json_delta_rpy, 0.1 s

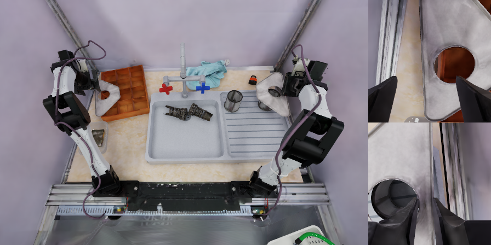R 423 -481 172, 73 -10 -68, -11 -99 3, 22. L 488 504 108, 42 11 -90, 25 -97 0, 79. Camera -128 -28 855, 49 3 -87, 1 -100 -3

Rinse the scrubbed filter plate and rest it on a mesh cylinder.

{"right": {"position": {"x": 0.0, "y": -0.6, "z": -0.4}, "grip": 0.02}, "left": {"grip": 0.92}}
